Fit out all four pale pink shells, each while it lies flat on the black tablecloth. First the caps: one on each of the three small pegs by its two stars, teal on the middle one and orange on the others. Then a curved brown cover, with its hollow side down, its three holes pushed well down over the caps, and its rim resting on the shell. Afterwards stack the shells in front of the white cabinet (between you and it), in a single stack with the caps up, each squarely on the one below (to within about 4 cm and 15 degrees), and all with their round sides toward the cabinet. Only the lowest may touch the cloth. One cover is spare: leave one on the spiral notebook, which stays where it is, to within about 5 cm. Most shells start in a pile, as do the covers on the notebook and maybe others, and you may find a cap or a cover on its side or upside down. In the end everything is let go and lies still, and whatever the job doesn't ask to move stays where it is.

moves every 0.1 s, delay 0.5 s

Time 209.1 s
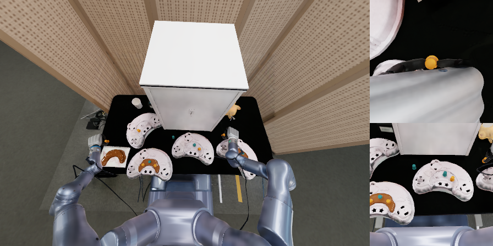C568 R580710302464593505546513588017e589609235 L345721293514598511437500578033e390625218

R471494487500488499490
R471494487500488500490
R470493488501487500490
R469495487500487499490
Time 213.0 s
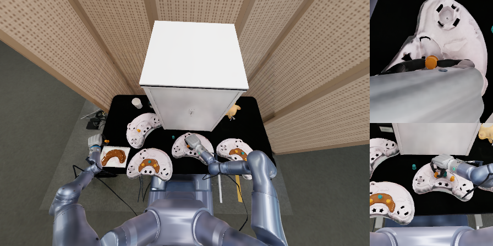C568 R510709281477593473453514587017e575610244 L345720293514598511438500578033e390625218

hold
L500496500
L501491501
L506487508501503500490
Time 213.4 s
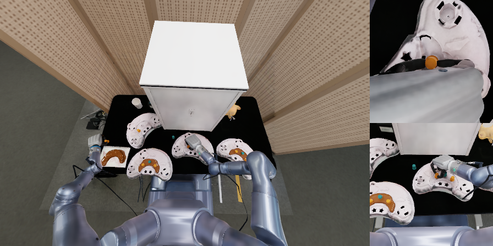C568 R511711281476593473453514587017e575611244 L345720293514598511438500578016e390625218

L512486513502506500490
L522486518501508500490
L528487520501508500490
L529487521501507500490
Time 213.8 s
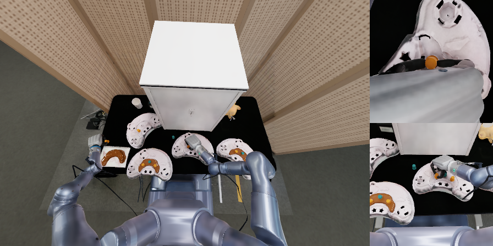C568 R511712281476593473453514587017e575612243 L346720292513599510438500578016e389623219

L529489519501506499490
L531490519501506499490
L531491519501506500490
L532491519501505499490
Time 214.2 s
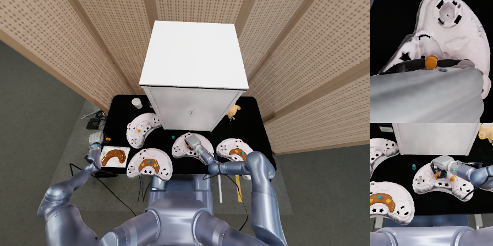C568 R511712281476593473453514587017e575612243 L352715297514599510445500583016e387618220

L532491518501505499490
L532492518501505499490
L532493518500505499490
L533493518500505499490
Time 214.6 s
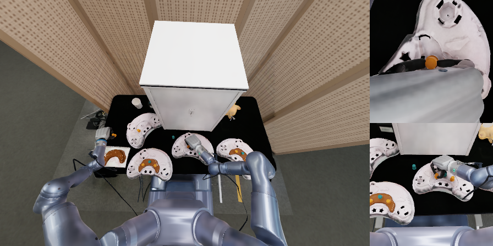C568 R511712281476593473453514587017e575612243 L364711304515598509453499588016e387614224

L534493517500505499490
L534494516500505499490
L535495517501505499490
L535496516500505499490
